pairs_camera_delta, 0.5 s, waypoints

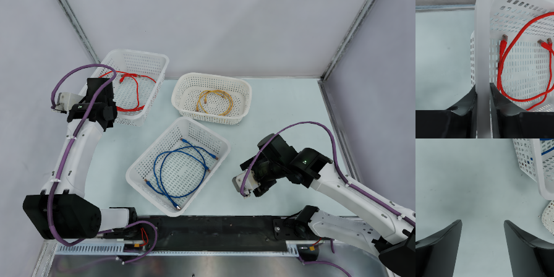R 156 119 758, -50 32 81, -45 -89 8, 57. L -363 -88 777, -59 -12 80, 20 -98 0, 13. Camera 854, -2 -51 -86

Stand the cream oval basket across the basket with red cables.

R: position x=-1 y=-60 z=+35 rotation rx=-4.9 ry=+1.3 rz=+26.8 grip=+1 | L: position x=+38 y=-3 z=-4 rotation rx=+1.1 ry=+16.3 rz=+24.5 grip=-13
